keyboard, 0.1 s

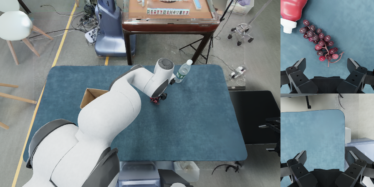R 551 574 32, 0 100 -3, -6 -3 -100, 85. L 111 766 322, 0 100 0, 59 0 -80, 85. Camera 874, 1 92 39, 100 -1 0

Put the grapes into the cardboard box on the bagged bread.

L> f6
